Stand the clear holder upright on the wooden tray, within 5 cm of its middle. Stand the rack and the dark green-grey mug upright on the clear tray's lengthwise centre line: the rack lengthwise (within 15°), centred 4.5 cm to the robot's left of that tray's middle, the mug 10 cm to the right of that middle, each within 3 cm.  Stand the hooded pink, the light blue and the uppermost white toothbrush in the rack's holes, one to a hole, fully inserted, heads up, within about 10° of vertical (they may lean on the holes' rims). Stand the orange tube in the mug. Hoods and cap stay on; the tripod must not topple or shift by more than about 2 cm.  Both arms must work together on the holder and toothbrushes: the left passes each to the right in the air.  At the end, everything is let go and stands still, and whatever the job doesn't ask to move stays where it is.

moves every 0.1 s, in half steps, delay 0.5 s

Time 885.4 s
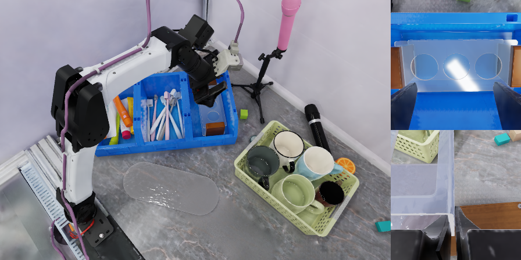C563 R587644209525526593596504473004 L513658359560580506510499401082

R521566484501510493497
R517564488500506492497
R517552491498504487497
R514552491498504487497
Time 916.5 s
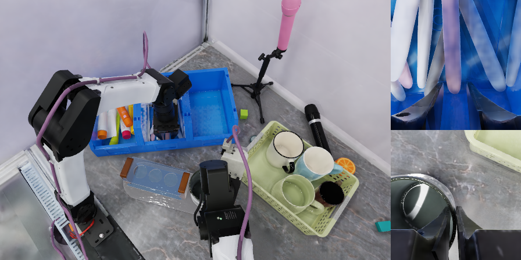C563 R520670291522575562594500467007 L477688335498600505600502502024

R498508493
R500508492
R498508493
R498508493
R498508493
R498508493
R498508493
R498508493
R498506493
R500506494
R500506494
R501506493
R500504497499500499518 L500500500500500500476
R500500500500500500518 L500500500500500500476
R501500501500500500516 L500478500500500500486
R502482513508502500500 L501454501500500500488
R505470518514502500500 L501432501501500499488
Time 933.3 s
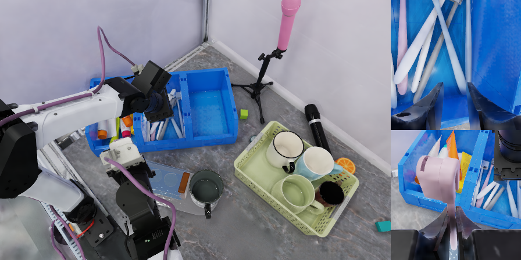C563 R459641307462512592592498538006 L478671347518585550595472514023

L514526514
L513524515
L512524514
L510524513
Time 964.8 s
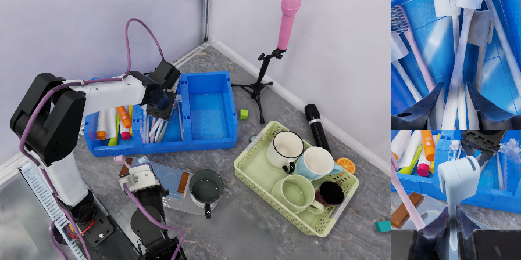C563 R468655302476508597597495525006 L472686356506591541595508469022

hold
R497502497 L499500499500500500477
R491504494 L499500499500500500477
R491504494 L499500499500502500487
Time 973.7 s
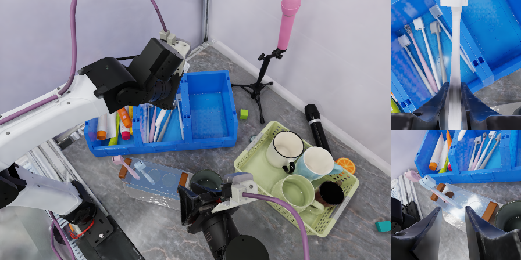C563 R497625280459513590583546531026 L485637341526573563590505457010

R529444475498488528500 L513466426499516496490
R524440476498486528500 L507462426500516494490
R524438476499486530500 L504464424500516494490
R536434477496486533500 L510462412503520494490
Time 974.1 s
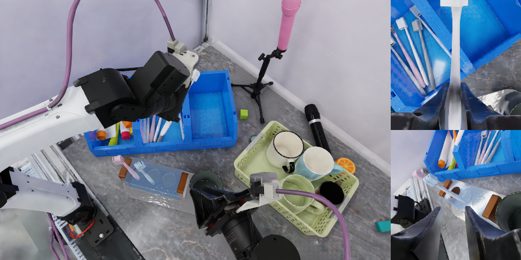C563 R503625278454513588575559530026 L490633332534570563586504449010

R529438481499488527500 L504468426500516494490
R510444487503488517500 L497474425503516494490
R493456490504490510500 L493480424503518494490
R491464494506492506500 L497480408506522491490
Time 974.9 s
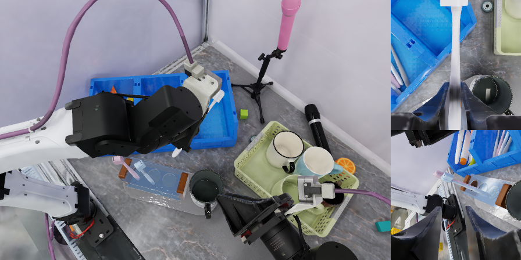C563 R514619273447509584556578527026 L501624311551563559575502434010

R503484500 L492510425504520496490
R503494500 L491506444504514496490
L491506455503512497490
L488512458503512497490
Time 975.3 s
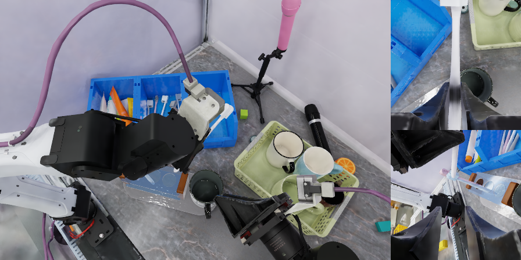C563 R513617273444507583553579529026 L504620298561556555566501425010

L488514458501512499490
L485512466501510499490
L487510473500508500490
L485512478501506501490
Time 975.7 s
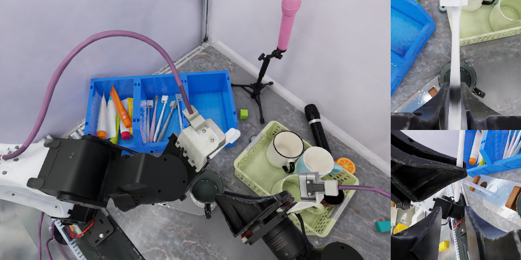C563 R513615273444506583553579531026 L505620288569552551559501419010

L484514479500506503490
L483516478500508503490
L483518478500508503490
L483518483500506503490
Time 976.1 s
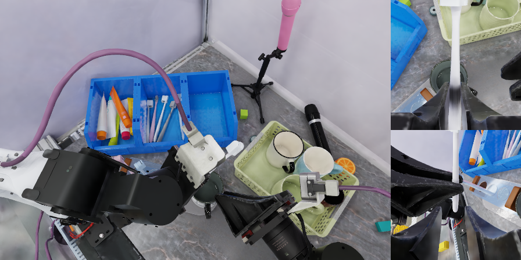C563 R513615273444506583553579531026 L506619281573548548554502416010

L483516489499506504490
L482514496499504504490
L482514496499504507490
L480516498499504507490
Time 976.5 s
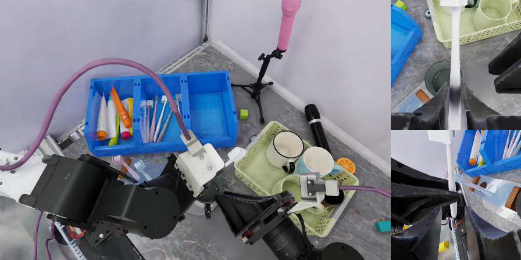C563 R513615273444506583553579531026 L506619278575547547552502415010

L480516498499504507490
L480516498499504507490
L486514497499504507490
L491514494499504507490
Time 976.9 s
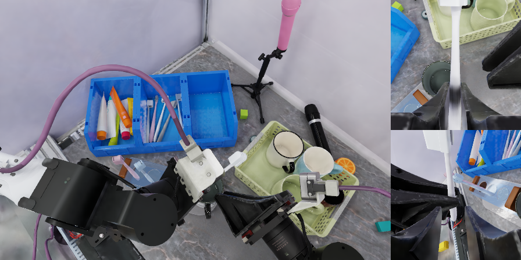C563 R513615273444506583554579531026 L507619277576546546551502414010

L496514493499502507490
L498512493
L501506496
L504504499
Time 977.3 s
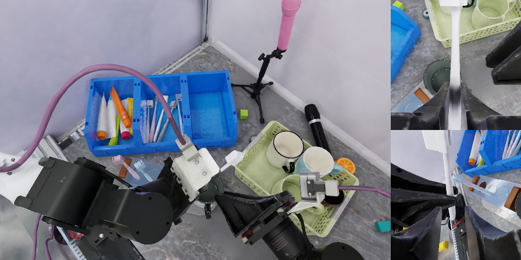C563 R513615273444506583554578531027 L505619278576546546551502414010

L504502499
L506500500
L504500501
L503498500
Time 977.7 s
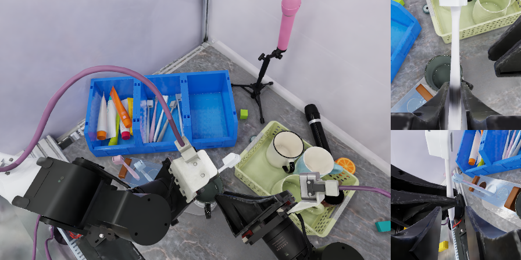C563 R513615273444506583554578531027 L504621277575548545550503414010

L501494501
L503494500
L501494501
L501494501
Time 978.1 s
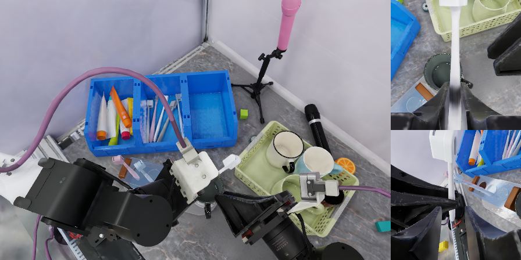C563 R513615273444506583554578531027 L504622277575549545550503414010

L501494501
L501494501
L501494499
L501494499
L501494499
R485502513500502503500 L501494501
R474506525501502504500 L501494501
R472506526 L501494501
R468510533
R472516537497502506500
R474520539496504507500
R478512534496502507500
R482504530497502506500
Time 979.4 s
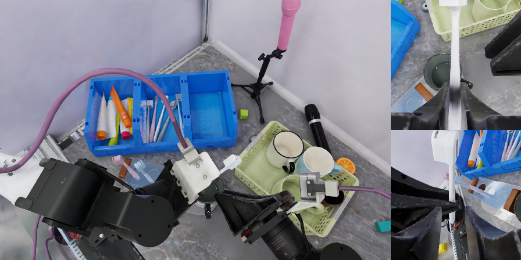C563 R512614274445504583554577533027 L504621277575549545550503414010

R485502530
R484500531
R479496533
R478492532
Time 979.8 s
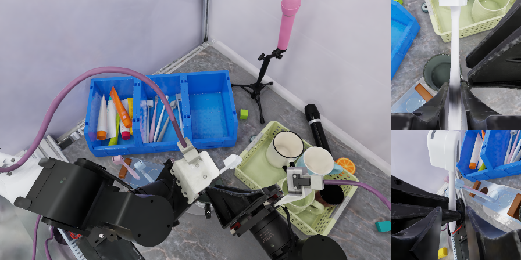C563 R509616277445504583554578532027 L504621277575549545550503414010

R479488530
R482488524
R485488519
R488490516
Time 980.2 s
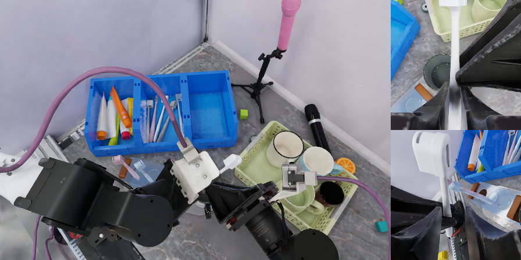C563 R508618279446505584554579530027 L504621277575549545550503414010

R488490516
R488490516
R488490516
R490492513
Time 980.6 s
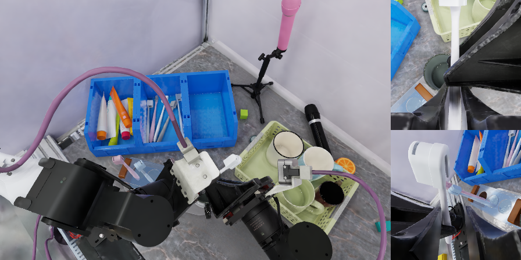C563 R507618281446505584554579530027 L504621277575549545550503414010

R493496507
R497498503
hold
hold
hold
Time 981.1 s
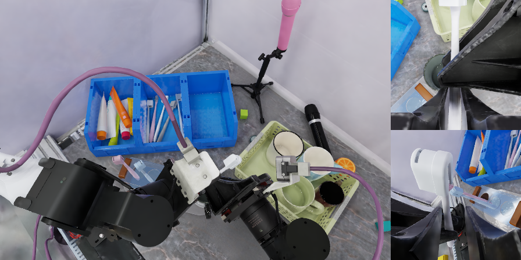C563 R506617282446504584553579530027 L504621277575549545550503414010

hold
hold
R500500500500500500473
R500500500500500500473
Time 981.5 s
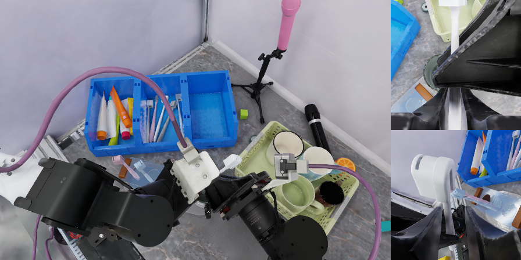C563 R505617283446504584552579530027 L504621277575549545550503414010

R500500500500500500483
R503504500499500499495
R503502500499500499495
R503502500499500499495
L500500500500502500514
L500502500500502500513
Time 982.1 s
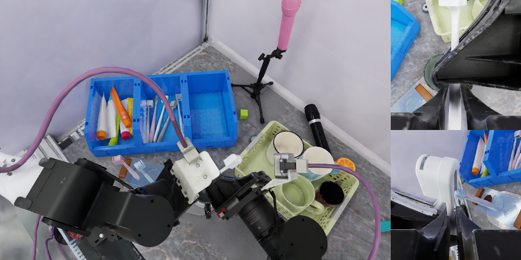C563 R505616283445503584552580531006 L504621277575549545550503414010

L499502499500502500512
R501504499 L497504497
R500506500 L496504499
R499504499 L497504500
L497506500
L496504499
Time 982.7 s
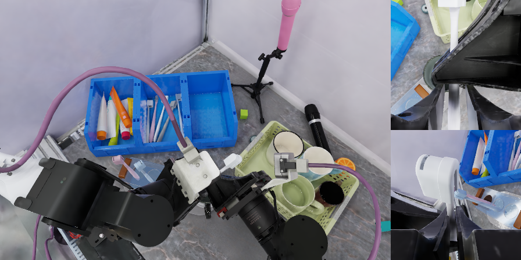C563 R505616283445503584552580531006 L505621277575548545550502414022

L496504499
L473492488
L450478477499498501500
L432482504494486503500
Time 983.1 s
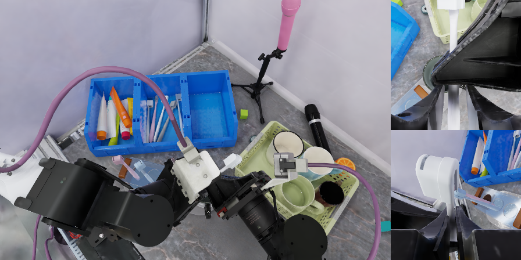C563 R505616283445504584552580531006 L505621277575548545550502414022

L424486541493470504500
L433496566492462503500
L434506583492456506500
L436510586492454506500
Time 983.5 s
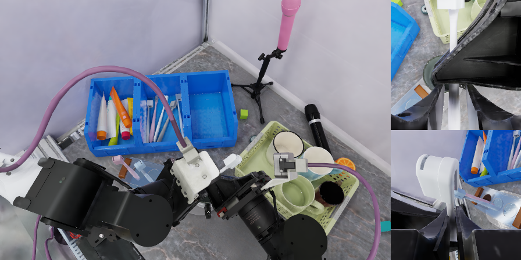C563 R505617283445504584552579530006 L503620275576548543548502412022

L439514583492456509500
R497504500507504490495 L438516582492456509506
R494508500511504480495 L438520582490458510506
R491510497514506474495 L442520575489462509505
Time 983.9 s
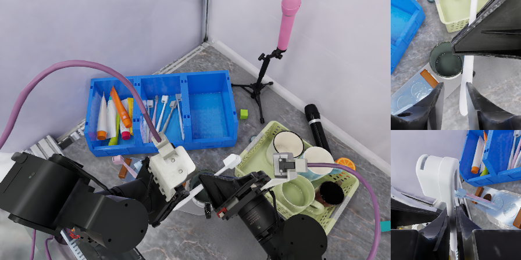C563 R505617283445504583552580531006 L495619278572551547555499416022

R486512495514504469495 L439522572486462509500
R486512492516506466495 L440528568485464510500
R488512489515506467495 L443530562486466512500
R488510489516506466495 L443534562485466513500
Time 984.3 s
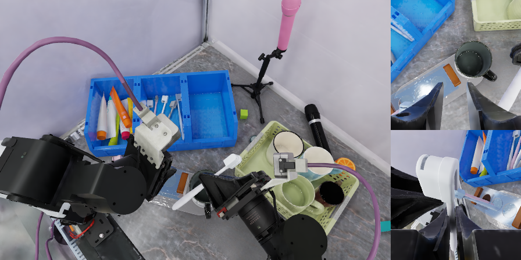C563 R505617284446504584555577531006 L486620292558555560573497432027

R486510489518506464495 L443536562483468514500
R486512492516506466495 L446536559485470513500
R480518495515506464495 L444536560483470514506
R477522498515508464495 L446538559483470514506
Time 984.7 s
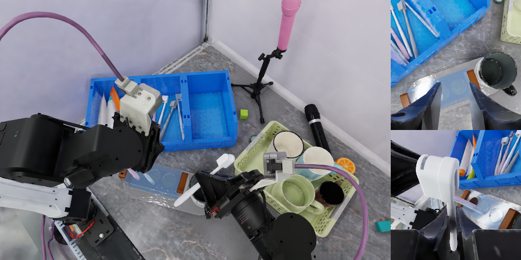C563 R503619284448506585565568535006 L479621303547558567584494446028

R479520499516508466495 L450538557483472514500
R473526502516508466495 L452538559480472514500
R473524508518508464495 L454536562480472514500
R473522510519508466495 L456530560482472510500
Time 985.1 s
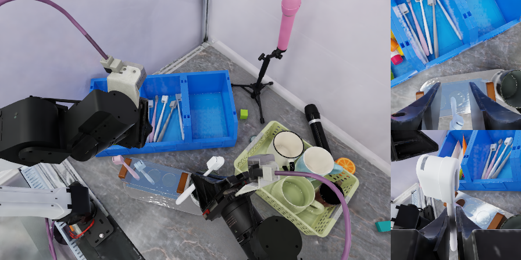C563 R500620285450508586576552539006 L470623315531563571594492467030

R469526518519508466495 L457526562483472509500
R469536523518508467495 L457518564487472504500
R469542526516510466495 L459514569489472503500
R467542532516510469495 L459522571490474504506
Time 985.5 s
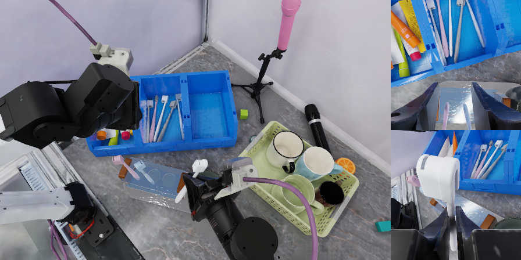C563 R495624285453510588584536541006 L461627326514570570599495485033

R465538536518510470495 L463528573492478503506
R465532542519508474495 L463532573493480502500
R470526549517506483495 L466540570496486499500
R474510556517506491495 L466550567499492499500
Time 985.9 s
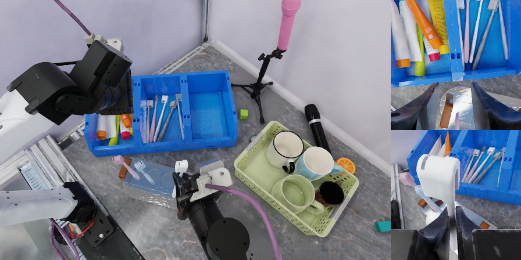C563 R489627287455511589588521542006 L454632335500575566600499501033

R478492557517504497495 L470556560499496499500
R485476541516504501495 L471570556
R489470523514502503495 L474576558
R493466510513502504495 L475574554
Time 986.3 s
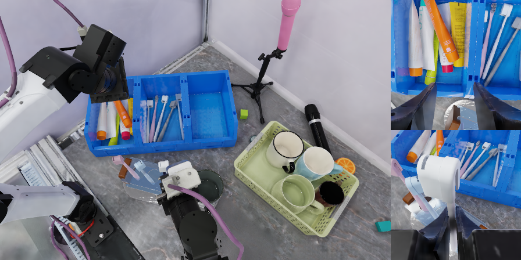C563 R483637291458515590591506541006 L446636345490578561599502515039

R493466507513500504495 L481572548
R492468506511500503495 L488566544
R492470506510500504495 L492560537
R493474504510500504495 L495550531
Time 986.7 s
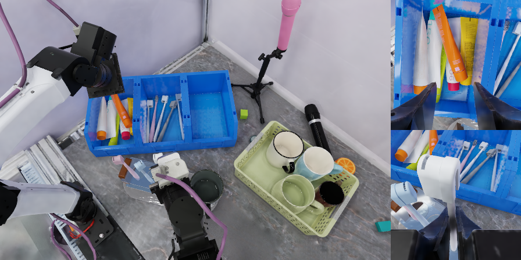C563 R480642298461515591592501540006 L440644353487579560598501519039

R496482504506500503495 L496544524
R499492501 L499540518
L497540511
L496538510
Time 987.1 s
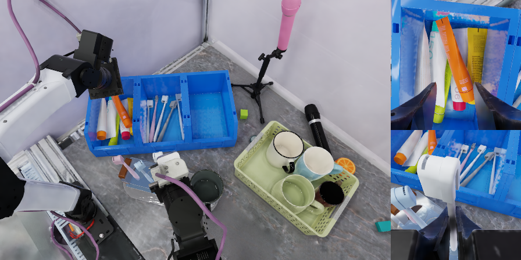C563 R480640299461513591592500539006 L437655359488579560598501518039

L494536509
L496536507
L496536504
L494536503
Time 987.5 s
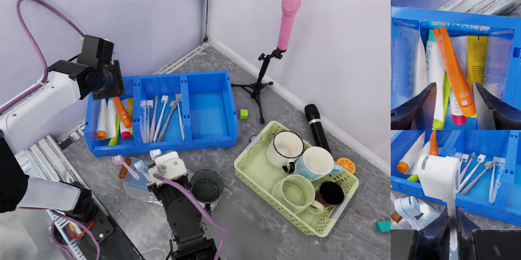C563 R479638299461509592592500539006 L437659362489578561598501517039

L494530503
L494524503
L494520500
L494520500
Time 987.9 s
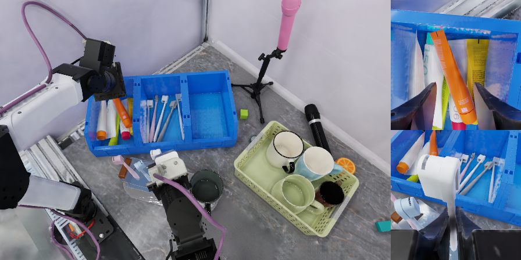C563 R479638299461509592592500539006 L437662363489578562598500517039

L494520497
L494520497494498500500
L496520496493498502500
L497514497
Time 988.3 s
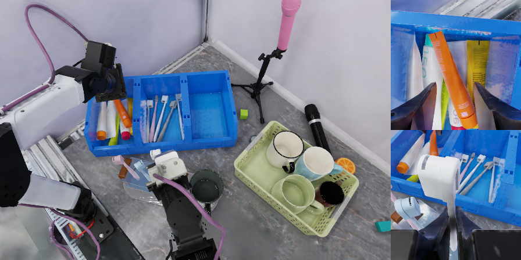C563 R479638299461509592592500539006 L437664364489578562599500517039

L499506499
hold
hold
hold
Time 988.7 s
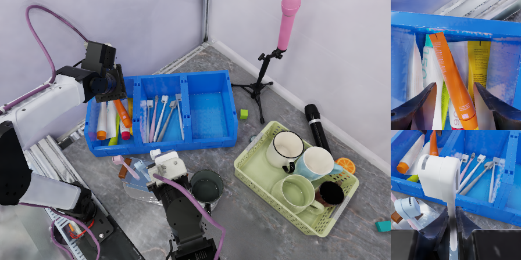C563 R479638299461509592592500539006 L436665364489579561598501518039

hold
hold
R501510501501500499495 L496506501507488501500
R501522501 L492516503511476503500
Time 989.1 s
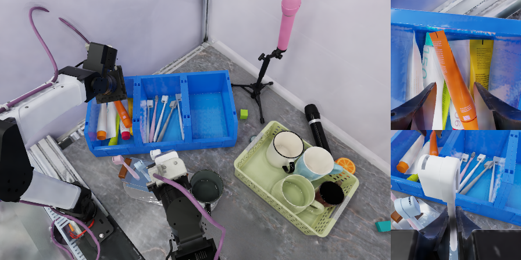C563 R479638299461510592592500539006 L436666363488579560598501518039

R500536503 L489526506514472505500
R500548503 L489528512516472504500
R500562500 L493528519514480503500
R501568496 L496528521511486503500
R501550496 L497518517510492501500
R499540496 L497516517509494503500
R499530496 L497514514509496503500
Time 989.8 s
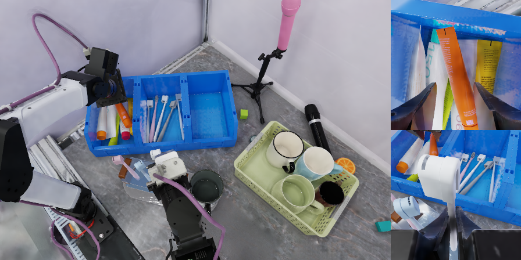C563 R479639300461509592592500539006 L434670363482578560596502527039

R497532494 L499516516506496503500
R500534494 L499514510506496503500
R500536494 L500508508506496503500
R500534494 L500502506506496503500
